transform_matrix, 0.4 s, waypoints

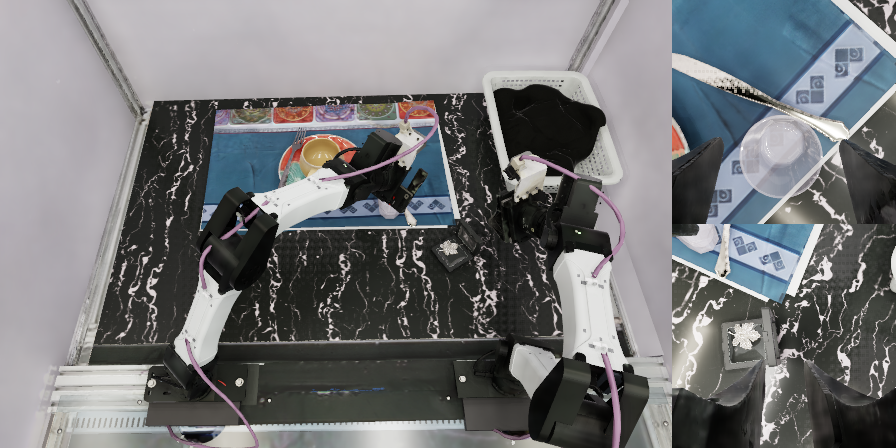R 278 -303 172, 73 35 -59, 43 -90 -1, 26. L 408 -111 99, 54 -53 -66, -71 -71 0, 83. Camera -196 4 982, 50 2 -87, -1 -100 -3
right matrix: 0.533 0.429 0.729 0.278 0.246 -0.903 0.352 -0.303 0.809 -0.009 -0.587 0.172; gripper: 0.026
left matrix: 0.460 -0.709 0.535 0.408 -0.466 -0.706 -0.533 -0.111 0.756 -0.004 -0.655 0.099; gripper: 0.083

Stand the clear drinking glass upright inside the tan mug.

right matrix: 0.529 0.435 0.729 0.278 0.252 -0.901 0.354 -0.302 0.810 -0.004 -0.586 0.173
left matrix: 0.484 -0.706 0.518 0.406 -0.487 -0.708 -0.510 -0.110 0.727 -0.005 -0.687 0.078; gripper: 0.084
